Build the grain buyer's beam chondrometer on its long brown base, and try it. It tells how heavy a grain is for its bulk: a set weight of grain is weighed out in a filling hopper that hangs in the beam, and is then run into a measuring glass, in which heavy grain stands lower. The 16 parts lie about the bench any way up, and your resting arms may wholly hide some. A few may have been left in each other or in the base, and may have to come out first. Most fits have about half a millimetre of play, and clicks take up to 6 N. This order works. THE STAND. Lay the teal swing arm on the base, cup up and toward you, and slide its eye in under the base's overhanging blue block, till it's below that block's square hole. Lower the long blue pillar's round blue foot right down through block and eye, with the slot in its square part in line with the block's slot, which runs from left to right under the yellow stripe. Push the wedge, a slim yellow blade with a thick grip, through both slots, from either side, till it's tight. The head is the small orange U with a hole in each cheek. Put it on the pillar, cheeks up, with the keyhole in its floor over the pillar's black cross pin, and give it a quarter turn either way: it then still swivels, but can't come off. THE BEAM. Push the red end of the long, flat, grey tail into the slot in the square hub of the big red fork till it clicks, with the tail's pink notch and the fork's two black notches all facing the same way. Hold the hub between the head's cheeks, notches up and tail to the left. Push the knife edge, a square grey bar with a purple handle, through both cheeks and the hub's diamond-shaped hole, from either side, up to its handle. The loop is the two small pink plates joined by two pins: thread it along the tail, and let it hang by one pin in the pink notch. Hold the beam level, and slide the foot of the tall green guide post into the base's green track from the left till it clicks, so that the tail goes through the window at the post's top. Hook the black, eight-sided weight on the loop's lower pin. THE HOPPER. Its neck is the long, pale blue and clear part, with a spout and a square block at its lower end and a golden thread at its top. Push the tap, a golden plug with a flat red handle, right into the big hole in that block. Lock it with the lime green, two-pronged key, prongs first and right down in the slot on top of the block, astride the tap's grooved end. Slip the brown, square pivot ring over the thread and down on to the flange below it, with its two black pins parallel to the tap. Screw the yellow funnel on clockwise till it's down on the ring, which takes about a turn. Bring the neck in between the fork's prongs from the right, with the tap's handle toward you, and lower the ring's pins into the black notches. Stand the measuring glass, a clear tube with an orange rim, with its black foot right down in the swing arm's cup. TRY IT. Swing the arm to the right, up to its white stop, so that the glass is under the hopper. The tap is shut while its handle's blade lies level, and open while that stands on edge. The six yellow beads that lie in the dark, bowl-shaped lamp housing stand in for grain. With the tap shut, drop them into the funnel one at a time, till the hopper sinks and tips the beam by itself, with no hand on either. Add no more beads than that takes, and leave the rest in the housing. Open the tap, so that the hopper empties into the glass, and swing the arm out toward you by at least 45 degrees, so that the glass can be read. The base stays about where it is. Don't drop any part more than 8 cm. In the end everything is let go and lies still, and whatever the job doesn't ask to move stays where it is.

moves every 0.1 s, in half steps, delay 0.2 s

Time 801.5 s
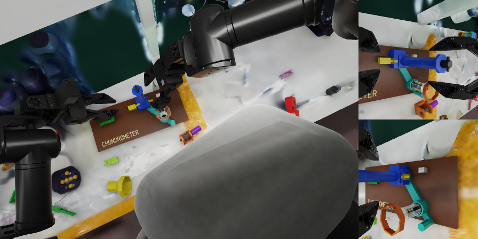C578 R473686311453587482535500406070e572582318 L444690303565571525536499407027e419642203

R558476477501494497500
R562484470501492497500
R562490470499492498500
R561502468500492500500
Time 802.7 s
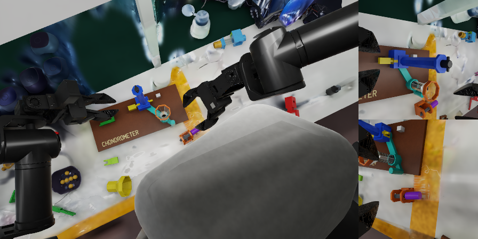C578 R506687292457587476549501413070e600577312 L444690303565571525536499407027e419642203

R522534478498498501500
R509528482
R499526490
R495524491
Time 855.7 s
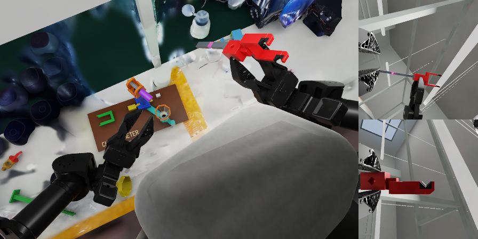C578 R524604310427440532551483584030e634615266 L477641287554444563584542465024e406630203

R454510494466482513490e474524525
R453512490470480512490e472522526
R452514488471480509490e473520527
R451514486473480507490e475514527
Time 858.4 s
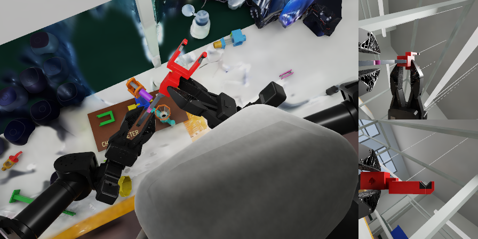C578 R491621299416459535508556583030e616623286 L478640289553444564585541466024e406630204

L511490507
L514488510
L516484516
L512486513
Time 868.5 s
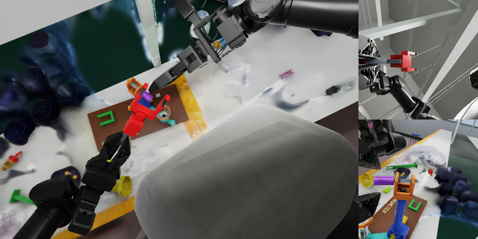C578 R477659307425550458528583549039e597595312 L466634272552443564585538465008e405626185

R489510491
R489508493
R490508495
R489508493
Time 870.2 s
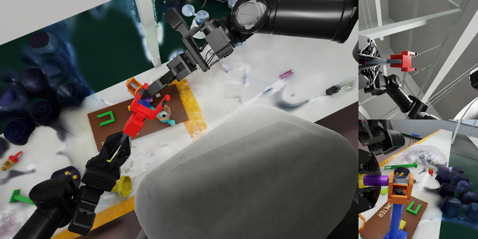C578 R471663303425550458528583548018e593599312 L466634272552443564585538465008e405626185

R500500500500500500483
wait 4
R495500497500514500490
R490500495500530500490
R493500490498534501490
R493500490498534501490
R491500492500534500490
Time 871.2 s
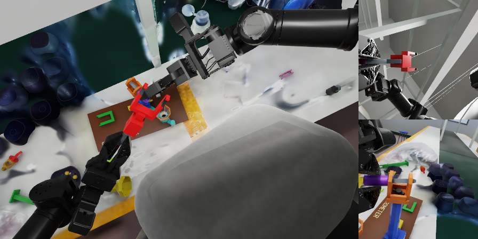C578 R469663303419550469535583544018e598601310 L466634272552443564585538465008e405626185

R491500492500534500490
R491500492498534501490
R491500492498534501490
R496500487499524496490
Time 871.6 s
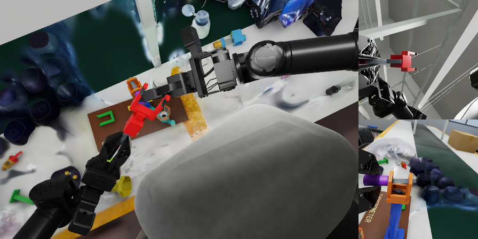C578 R467663302414550490545583534018e605606305 L466634272552443564585538465008e405626185

R502500479498514492490
R506498473499504490490
R510498465498498488490
R511496467498498488490
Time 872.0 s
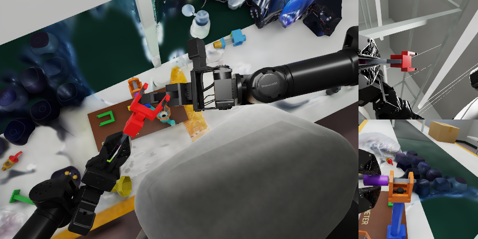C578 R466663300416553504553581526018e606610303 L466634272552443564585538465008e405626185

R509496468496498489490
R508494472497496490490
R505494477499498492490
R505494482499498492490
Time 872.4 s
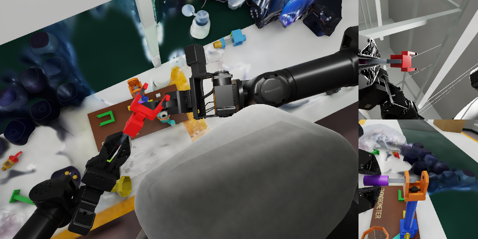C578 R469664294421561502560576525018e606610303 L466634272552443564585538465008e405626185

R502494487
R501496491
R503496489499498496490
R505496488
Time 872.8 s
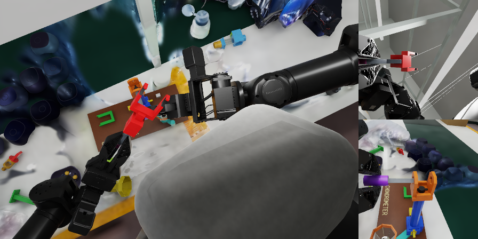C578 R470663291424565501563574525018e605609304 L466634272552443564585538465008e405626185

R500494487501498496490
R503496489
R499494492499500498490
R501498496
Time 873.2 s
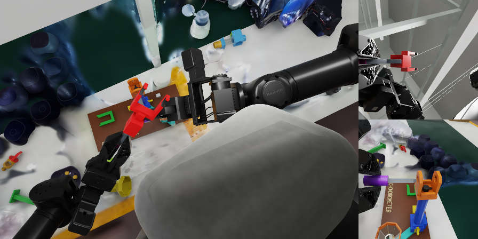C578 R471663289426567501565572525018e604609304 L466634272552443564585538465008e405626185

R499496496
R499496498
hold
hold
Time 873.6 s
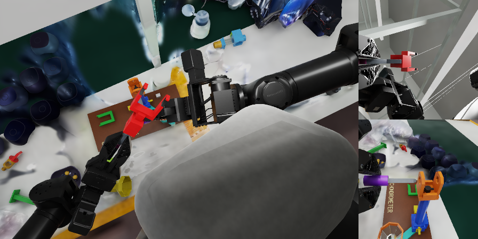C578 R471663288427568501566571525018e604609304 L466634272552443564585538465008e405626185

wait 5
L496500501499500503492e497496499
L488504508497496505492e494490494
L474508517495492510492e493484490
L463512522492490513492e489476485
L448516527489490518492e484468482
L439520532484488522492e481460479
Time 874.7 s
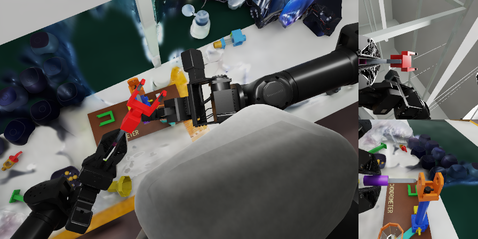C578 R471663288426568501566571525018e604609305 L463636274552447567585541466008e404624183

L426524538481486525492e479450479
L422524538479490526492e476444483
L414522540475490527492e475440489
L412522541473492527492e474434491
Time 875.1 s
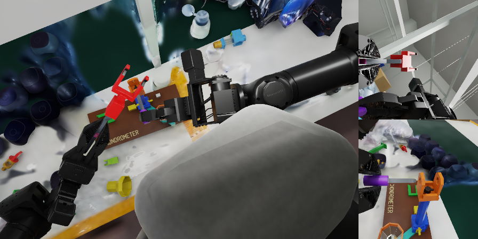C578 R471663288427568501566571525018e604609305 L449641282553466578580551468008e400615179

L418518539472496524492e475432502
L423514541469500520492e475432512
L435510540468504519492e475430521
L452504541469508514492e478432530
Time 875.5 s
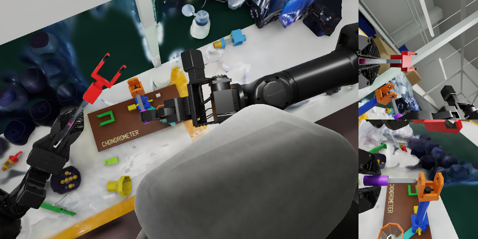C578 R471663288427568501566571525018e604609305 L431647291552493585572556460008e395602179

L472502538467512508492e479438538
L493498536467516502492e482444543
L513494534468518498492e485448553
L532486534470520493492e483440573
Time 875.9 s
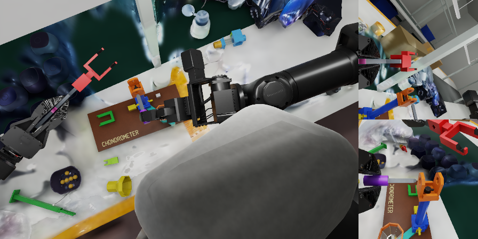C578 R471663288427568501566571525018e604609305 L422649298556516581566551445008e391590184

L554484531467526488492e482430594
L577478530464532480492e480420616
L598470525463536476492e482410634
L613466518462540474492e483400644
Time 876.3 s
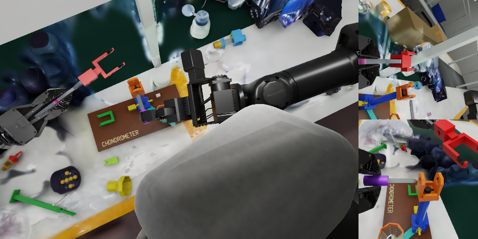C578 R471663288427568501566571525018e604609305 L425649303565529570560536429008e391590187

L616462509464542474492e487394649
L611462500469540474492e490392646
L594466493472536478492e496396632
L568474489474530485492e499404609
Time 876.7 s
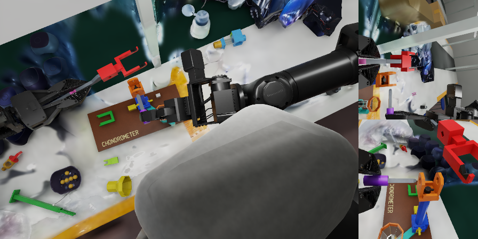C578 R471663288427568501566571525018e604609305 L440645307580528554551516416008e389590196

L534486487479520494492e503420577
L504494492488508502492e503448537
L494502496
hold
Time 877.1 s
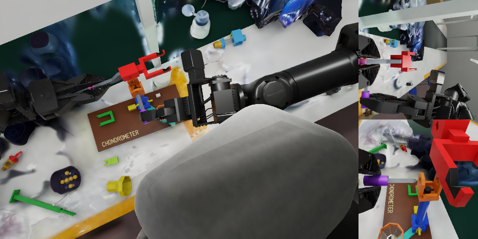C578 R471663288427568501566571525018e604609305 L452641306589525538539501408008e389580211

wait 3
Le501500502
L503498501e500504500
L504500501501500497492e500510500
L506500500503500495492e499514498
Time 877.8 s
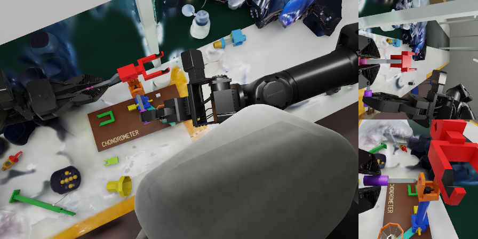C578 R471663288427568501566571525018e604609305 L451641305589526537539500408008e389578211

L504502501502498493492e499518496
L503502501502496493492e499520492
L501502502501494491492e499524490
L499500504501494491492e500526487
